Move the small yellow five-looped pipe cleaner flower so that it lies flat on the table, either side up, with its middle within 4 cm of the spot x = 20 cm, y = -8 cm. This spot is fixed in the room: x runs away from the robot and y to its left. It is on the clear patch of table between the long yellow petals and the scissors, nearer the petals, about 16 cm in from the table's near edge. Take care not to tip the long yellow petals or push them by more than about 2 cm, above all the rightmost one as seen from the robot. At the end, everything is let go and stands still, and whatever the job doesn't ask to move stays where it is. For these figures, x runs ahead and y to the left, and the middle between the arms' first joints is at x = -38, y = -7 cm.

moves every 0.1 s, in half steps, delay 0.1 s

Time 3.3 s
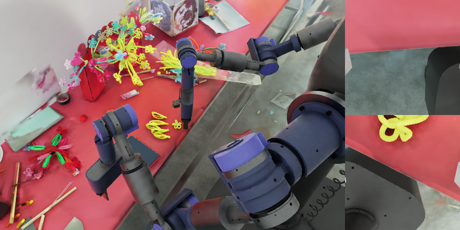C549 R514756467500600501505499600090e593701493 L455738378499600503558499581090e499725340

R460500504499502502500
R452502505
R462502505
R476502503
R491502499
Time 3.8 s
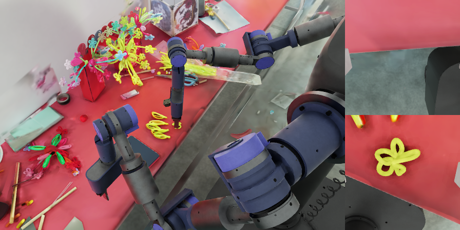C549 R505757469500600501506499600090e587694493 L455738378499600503558499581090e499725340

Re495496511
Re496498509
hold
hold
hold
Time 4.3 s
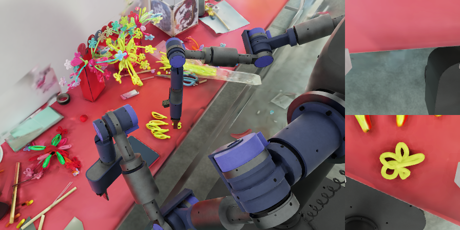C549 R504757468500600500506500600090e586693494 L455738378499600503558499581090e499725340

hold
hold
R498514503498502499477
R498530506498502499477
R499534504500502500491
